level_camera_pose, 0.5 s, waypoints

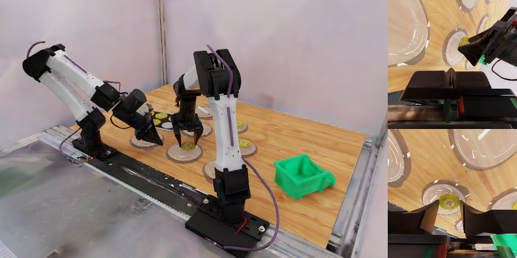R -26 585 952, -7 96 27, 97 1 24, 58. L -128 560 912, 70 68 21, 70 -71 -6, 0. Camera 621, 0 49 87, 100 0 0
R493646488493596527597501524058 L468640478570568521570429494000

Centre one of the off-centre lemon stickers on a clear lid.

R492643487492595530597501524051
